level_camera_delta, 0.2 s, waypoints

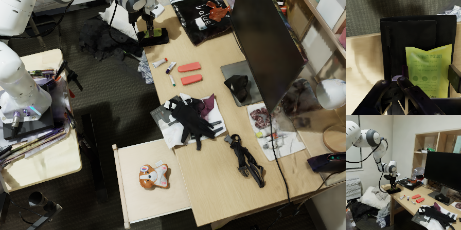R -133 1172 1103, 1 100 -1, -15 2 99, 58. Camera 1202, -1 89 45, 100 1 0

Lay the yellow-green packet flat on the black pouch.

R495497488502498501487
